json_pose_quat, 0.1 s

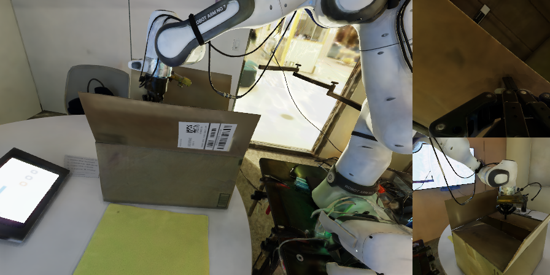R 679 -102 277, 6 11 -99, -74 67 3, 0. Camera 467 527 628, 1 -86 -52, -98 -10 15
{"arm": {"position": [0.679, -0.102, 0.277], "rotation": [0.052, -0.404, 0.912, 0.039], "gripper": 0.000}}

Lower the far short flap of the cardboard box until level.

{"arm": {"position": [0.676, -0.107, 0.272], "rotation": [0.041, -0.409, 0.911, 0.026]}}
